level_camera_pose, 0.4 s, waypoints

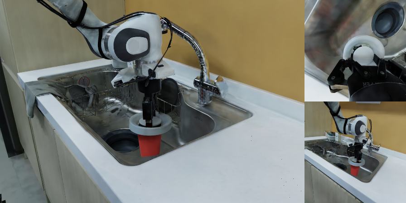R -6 412 777, 3 100 -4, 13 3 99, 74. Camera 663, 0 40 92, 100 0 0
R499603444503600496513503599074

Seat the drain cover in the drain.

R495595450504600497506503600034
